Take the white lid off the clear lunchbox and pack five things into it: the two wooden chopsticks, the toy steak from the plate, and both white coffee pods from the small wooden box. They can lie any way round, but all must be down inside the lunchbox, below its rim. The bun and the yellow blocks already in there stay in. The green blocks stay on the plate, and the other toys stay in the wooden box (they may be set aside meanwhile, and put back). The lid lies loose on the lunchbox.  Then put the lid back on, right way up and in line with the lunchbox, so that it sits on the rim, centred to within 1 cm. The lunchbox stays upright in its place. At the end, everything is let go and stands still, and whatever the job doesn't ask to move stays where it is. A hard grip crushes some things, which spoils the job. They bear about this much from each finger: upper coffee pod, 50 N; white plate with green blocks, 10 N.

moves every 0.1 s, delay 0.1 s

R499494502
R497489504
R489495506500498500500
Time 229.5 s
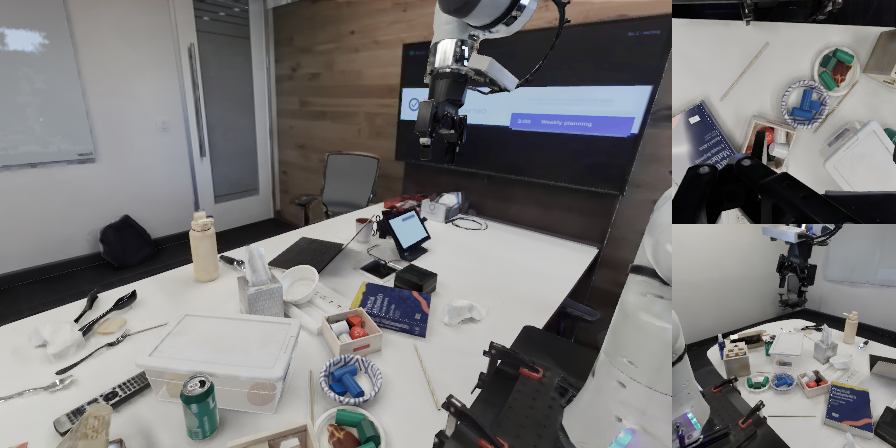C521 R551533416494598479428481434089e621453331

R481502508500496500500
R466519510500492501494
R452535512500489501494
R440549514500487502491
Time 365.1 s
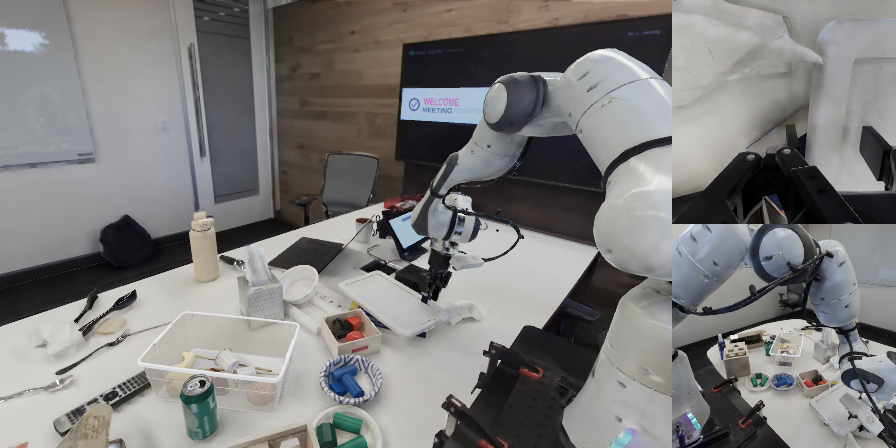C521 R578653482485598490421481441049e595503412

R495508508501502502460
R496507506501501502460
R498504504500500501460
R499502501500500501464
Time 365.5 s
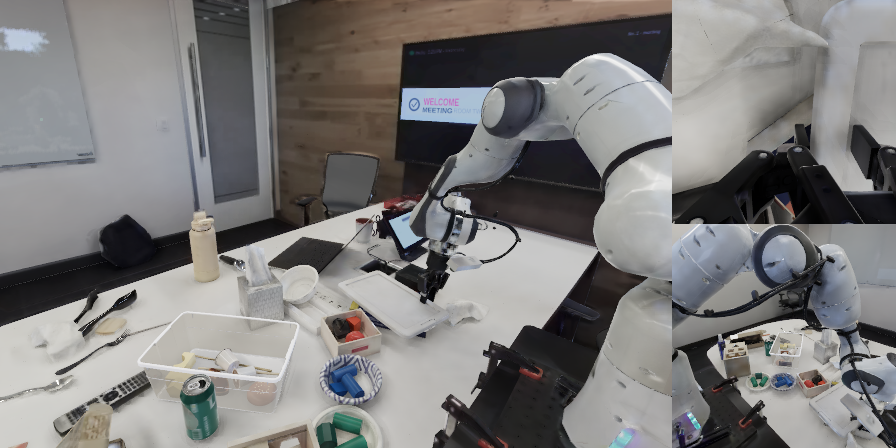C521 R577655485483598491421481442027e595504412

R501503499500499501474
R502503498500499500476
R502503498500499500475
R502503498500499500476
R502503498
R502503498
R502494498
R502485498
R502470497
R501454497
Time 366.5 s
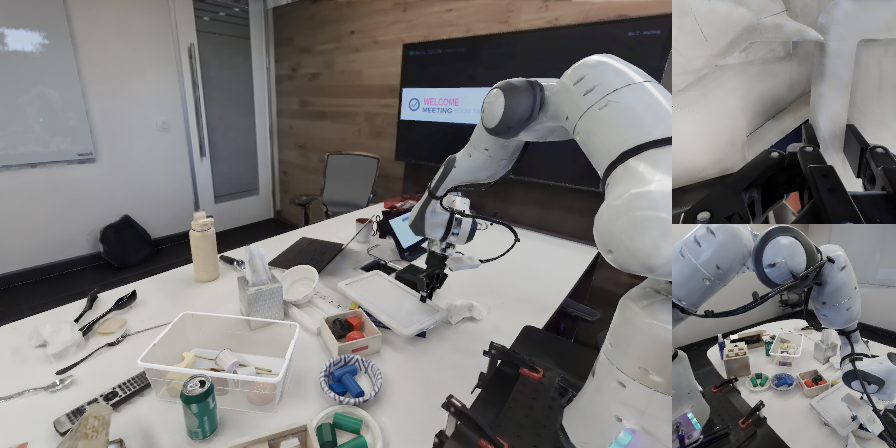C521 R576654485483598492421481442025e595503412

R497441492
R493433485
R485435473497497499490
R478440465497495498490
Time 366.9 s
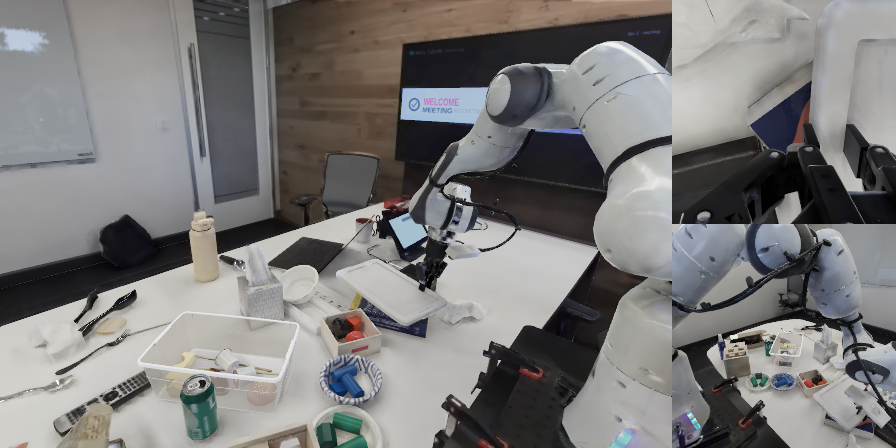C521 R574642488482598494421481441025e594496408

R464452452497491497490
R453461442497487495490
R443470435497485494490
R439475432498485494490
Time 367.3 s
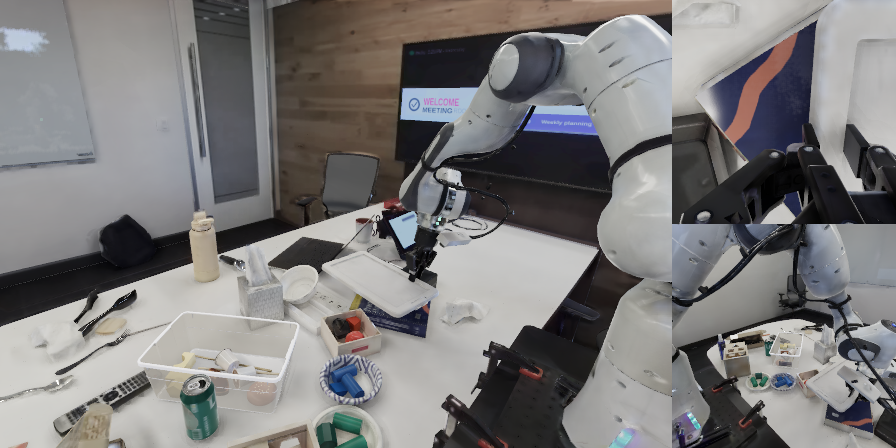C521 R559632478483598491428481433025e589487402

R438477433499485494490
R441478436500485494490
R443478438501485495490
R444479441501485495490
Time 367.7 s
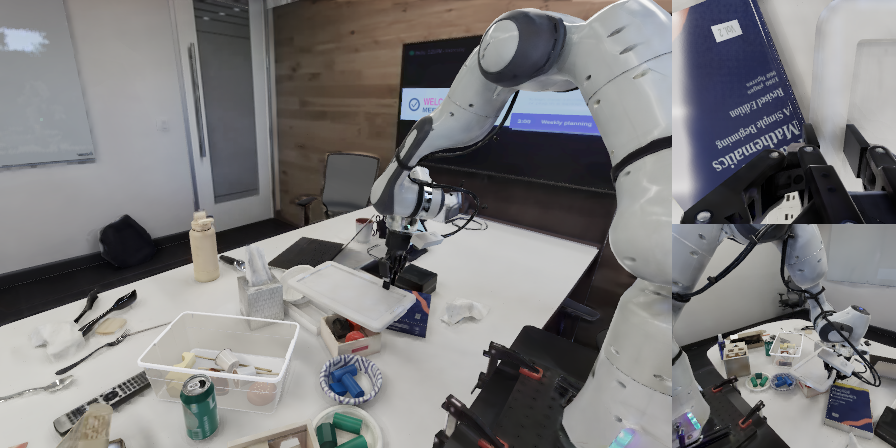C521 R536630460488598487439482423025e579483394

R445479442502485495490
R444479444502485495490
R442480448502485495490
R440480452502485494490
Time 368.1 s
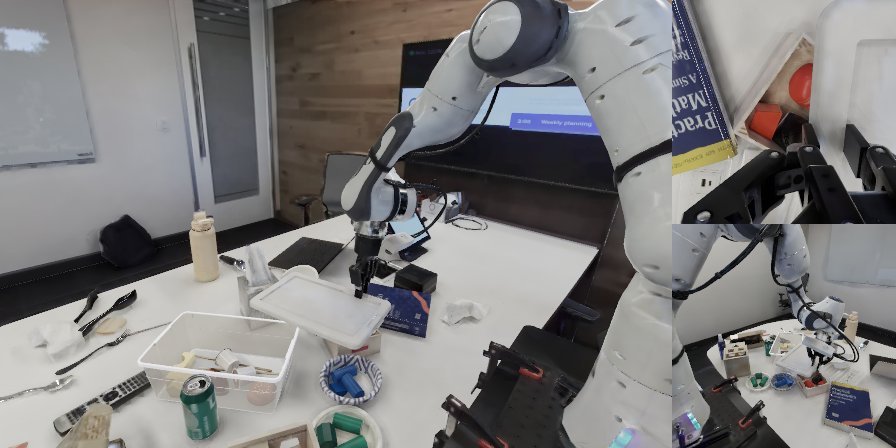C521 R514628444493599486451484414025e571481388

R436480460501484494490
R433481467501484494490
R429483478501484494490
R426487485501484494490
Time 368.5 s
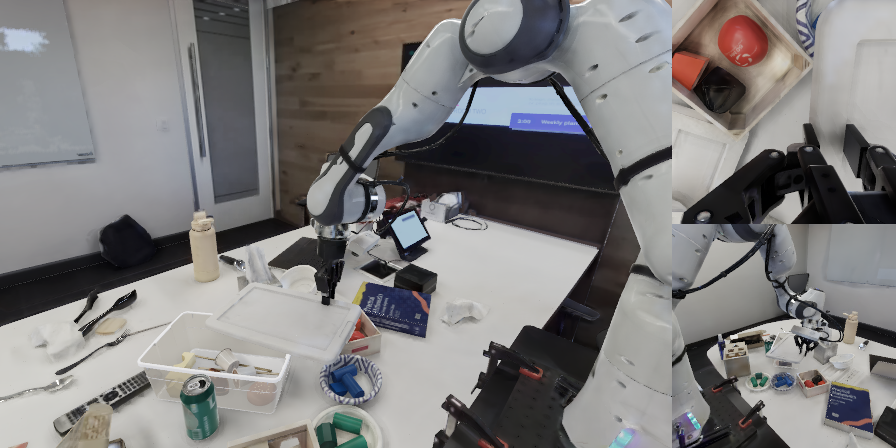C521 R492623431497599487466487407025e562483382

R424491495501485493490
R423493501501485493490
R430495508501487494490
R438496513501489494490
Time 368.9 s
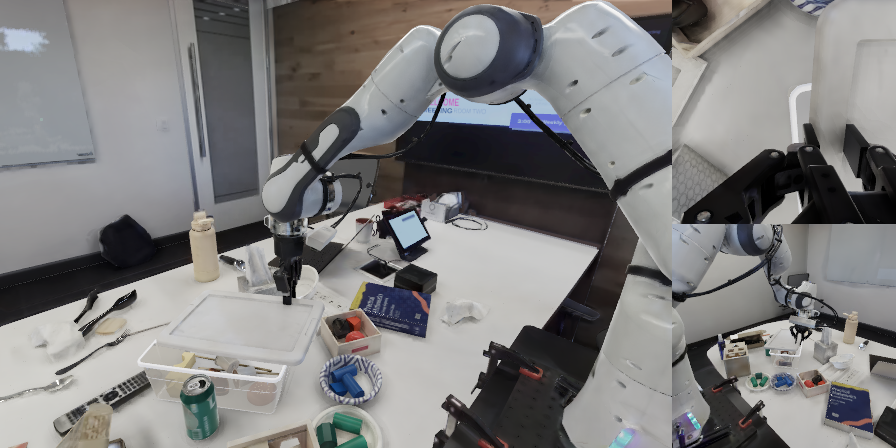C521 R468621427502599487480487403025e552492380

R456499515501492495490
R471502515502494495490
R486501512502496496490
R495498509502497496490
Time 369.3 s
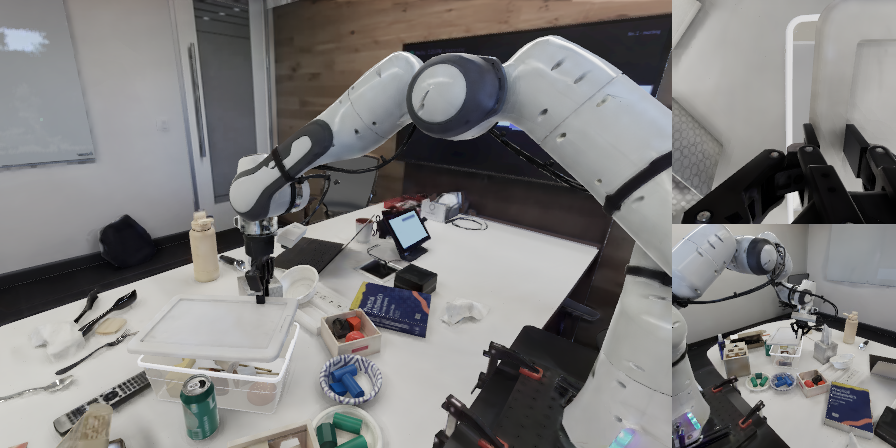C521 R456623429504599487485488402025e546503381

R501494507502498496490
R503491505501498496490
R504490504501498496490
R505490503502498496490
